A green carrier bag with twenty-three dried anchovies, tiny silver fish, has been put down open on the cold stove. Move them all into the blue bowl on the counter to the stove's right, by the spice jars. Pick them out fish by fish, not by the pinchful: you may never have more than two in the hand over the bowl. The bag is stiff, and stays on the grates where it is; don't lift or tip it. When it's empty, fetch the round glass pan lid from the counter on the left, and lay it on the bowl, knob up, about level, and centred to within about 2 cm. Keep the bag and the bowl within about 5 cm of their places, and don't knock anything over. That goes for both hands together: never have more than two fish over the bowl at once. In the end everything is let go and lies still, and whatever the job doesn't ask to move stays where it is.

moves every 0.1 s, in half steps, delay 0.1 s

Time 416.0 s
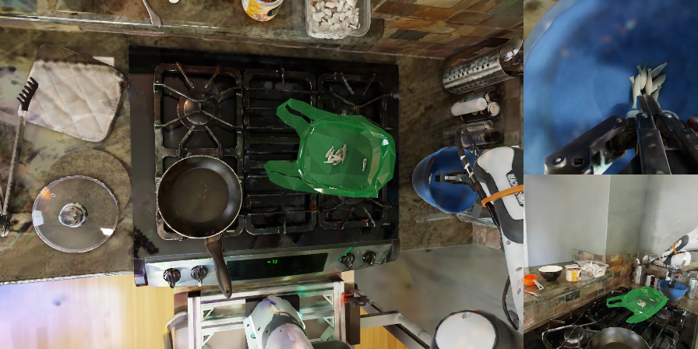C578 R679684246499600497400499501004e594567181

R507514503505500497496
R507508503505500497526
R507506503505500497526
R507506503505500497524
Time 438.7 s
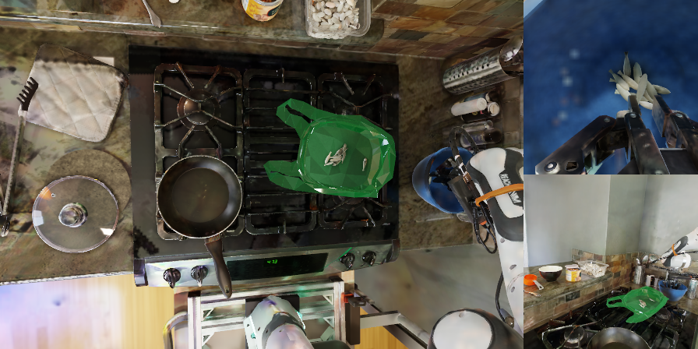C578 R678686247500600500440500580020e593567181

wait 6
R499484498
R499470498
R499428498
R497392495
R482362491497502502500
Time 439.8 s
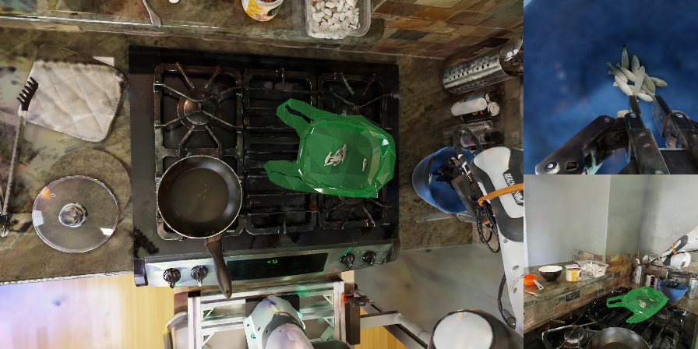C578 R679683248501600501440500580020e592566180

R471348486
R453366483494508502500
R440388485494510502500
R420420488494512502500
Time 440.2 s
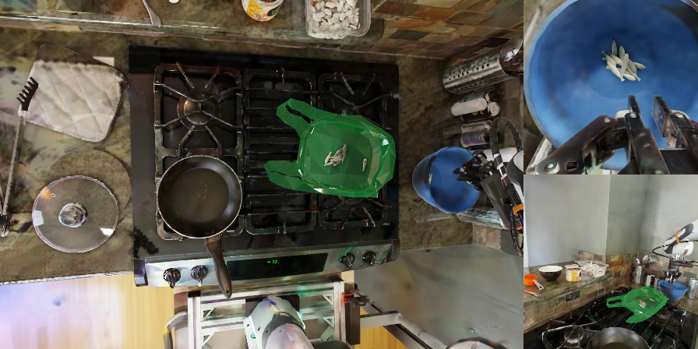C578 R677662249500600503441498580020e588559175

R406442486493512500500
R394464482493512500500
R386476480493512500500
R382486478493514500500
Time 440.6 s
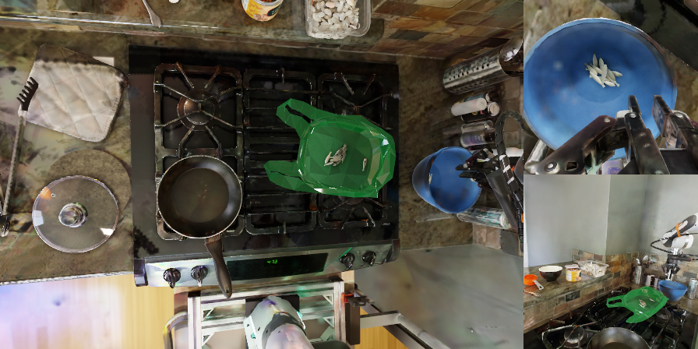C578 R666654251500600502444498583020e581554171

R383492480494514499500
R386496480496514498500
R387496482498512497500
R390498482498512497500
